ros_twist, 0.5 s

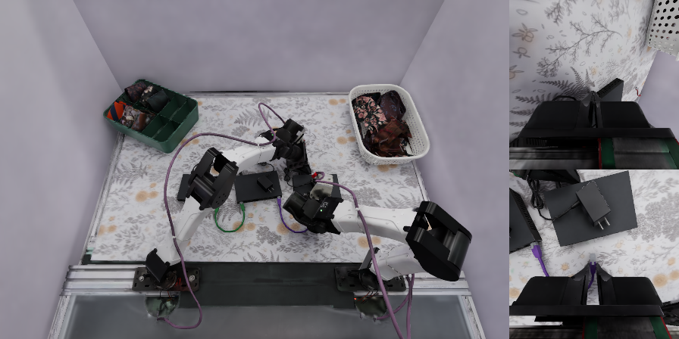R 200 -153 34, 65 -16 -75, -21 -98 3, 11. L 374 -156 20, 17 -63 -75, -13 -77 62, 0. Camera -188 19 950, 52 2 -85, 0 -100 -2

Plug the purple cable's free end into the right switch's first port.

right_twist: {linear: {x: 0.013, y: 0.036, z: -0.015}, angular: {x: 0.00, y: -0.04, z: 0.27}}
right_gripper: {position: 0.000}
left_twist: {linear: {x: 0.000, y: 0.000, z: 0.000}, angular: {x: 0.00, y: 0.00, z: 0.00}}
left_gripper: {position: 0.000}
